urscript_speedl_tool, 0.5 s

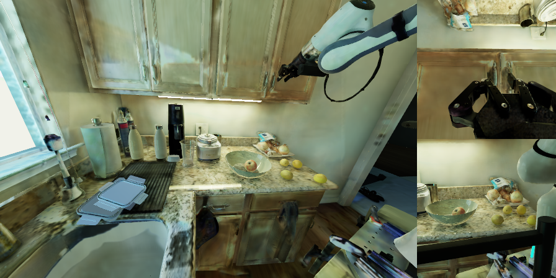R 436 -132 775, -9 50 86, -99 0 -10, 43. Camera 473, 2 33 95, 100 -5 0

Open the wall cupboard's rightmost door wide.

speedl(in_tool([-0.042, 0.001, 0.089, 0.00, 0.00, 0.00]), a=5)
rq_move(129)
